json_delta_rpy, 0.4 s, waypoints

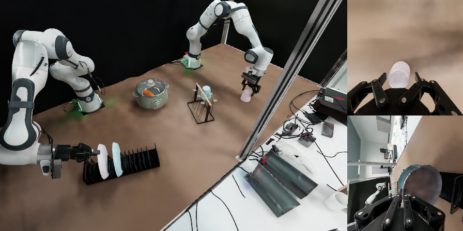R 587 -630 192, 30 85 -43, -15 -40 -90, 6. L 651 526 61, -2 -13 -99, -100 9 0, 87. Camera 1164 -592 913, -56 41 -72, 59 80 0

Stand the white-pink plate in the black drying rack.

{"right": {"position": {"x": 3.6, "y": 0.7, "z": -14.7}, "rotation": {"roll": -1.1, "pitch": 0.2, "yaw": -0.5}, "grip": 0.31}, "left": {"position": {"x": 4.2, "y": 1.5, "z": -3.8}, "rotation": {"roll": 0.7, "pitch": 0.0, "yaw": -0.4}, "grip": 0.38}}
